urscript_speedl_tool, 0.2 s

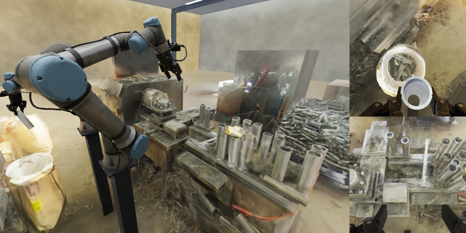R 0 144 946, 37 87 33, 65 1 -76, 88. L -1273 461 1242, -17 98 3, 13 -1 99, 45. Camera 1496, 0 37 93, 100 0 0

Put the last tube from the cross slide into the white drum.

speedl(in_tool([0.000, 0.000, 0.000, 0.00, 0.00, 0.00]), a=5) # right
rq_move(0) # right
speedl(in_tool([0.064, -0.112, 0.425, 0.03, 0.01, -0.15]), a=5) # left
rq_move(239) # left
